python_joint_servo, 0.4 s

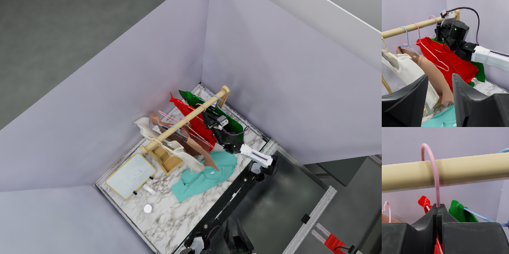R joints 18 90 97 16 29 -7, 480 -244 519, 92 -22 33, -21 -98 -8, 4. L joints -122 73 109 17 -72 57, 50 59 628, 71 -66 25, -66 -75 -10, 35. Camera 286 58 1478, 19 -20 -96, -73 -68 0
right.servo_j([0.307, 1.570, 1.697, 0.274, 0.506, -0.119])
right.gripper.move(0.004)
left.servo_j([-2.125, 1.276, 1.899, 0.294, -1.250, 0.991])
left.gripper.move(0.035)

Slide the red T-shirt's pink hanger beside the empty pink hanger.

right.servo_j([0.243, 1.504, 1.615, 0.249, 0.346, -0.044])
right.gripper.move(0.000)
